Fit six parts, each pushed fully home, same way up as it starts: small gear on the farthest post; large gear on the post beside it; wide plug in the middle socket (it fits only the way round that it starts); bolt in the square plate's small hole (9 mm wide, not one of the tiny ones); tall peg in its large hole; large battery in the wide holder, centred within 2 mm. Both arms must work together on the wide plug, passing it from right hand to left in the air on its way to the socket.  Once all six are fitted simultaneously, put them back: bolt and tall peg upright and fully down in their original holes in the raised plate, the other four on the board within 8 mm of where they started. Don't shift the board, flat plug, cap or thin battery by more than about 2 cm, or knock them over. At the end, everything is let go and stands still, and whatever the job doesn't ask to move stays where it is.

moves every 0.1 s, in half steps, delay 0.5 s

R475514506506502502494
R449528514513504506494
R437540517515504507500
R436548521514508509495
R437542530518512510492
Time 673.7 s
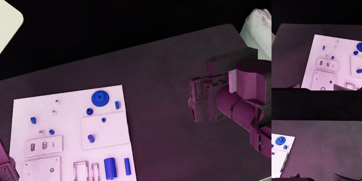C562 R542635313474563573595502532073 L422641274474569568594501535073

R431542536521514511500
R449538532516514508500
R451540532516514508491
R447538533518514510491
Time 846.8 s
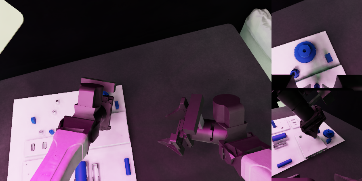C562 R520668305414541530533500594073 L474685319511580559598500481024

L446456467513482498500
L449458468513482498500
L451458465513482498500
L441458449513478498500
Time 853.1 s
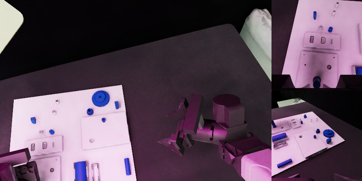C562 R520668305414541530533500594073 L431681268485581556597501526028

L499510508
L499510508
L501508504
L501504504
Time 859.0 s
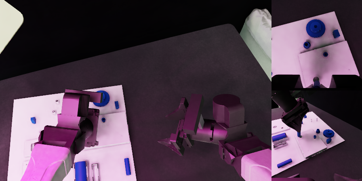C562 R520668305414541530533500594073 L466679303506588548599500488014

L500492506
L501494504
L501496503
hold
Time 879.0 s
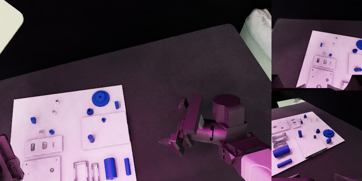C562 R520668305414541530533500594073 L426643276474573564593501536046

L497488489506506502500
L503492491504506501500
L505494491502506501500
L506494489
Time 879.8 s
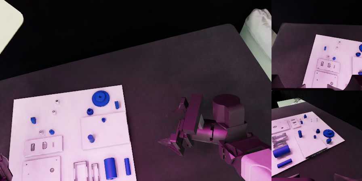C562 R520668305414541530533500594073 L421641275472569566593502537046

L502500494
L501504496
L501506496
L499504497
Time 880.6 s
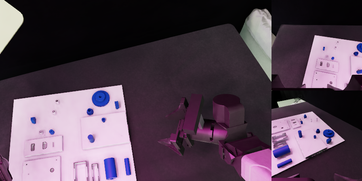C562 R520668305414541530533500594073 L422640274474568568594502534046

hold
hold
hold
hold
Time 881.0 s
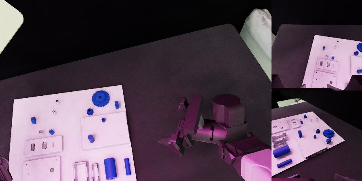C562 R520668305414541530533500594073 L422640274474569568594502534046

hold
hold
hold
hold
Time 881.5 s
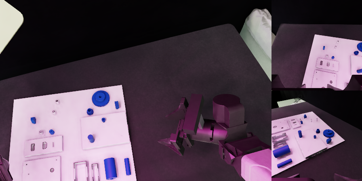C562 R520668305414541530533500594073 L422641274474569568594502534046

done
